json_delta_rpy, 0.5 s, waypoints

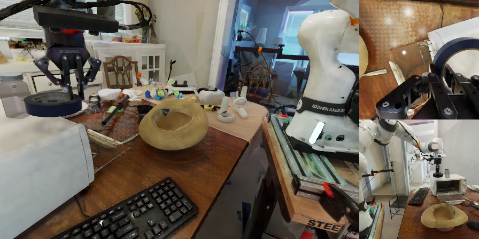R 643 334 268, -1 1 -100, 48 88 0, 20. Camera 285 666 414, 24 -88 -42, -95 -30 7

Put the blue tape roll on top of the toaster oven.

{"arm": {"position": {"x": 35.9, "y": 63.3, "z": -14.3}, "rotation": {"roll": 0.4, "pitch": -1.4, "yaw": -4.2}, "grip": 0.00}}
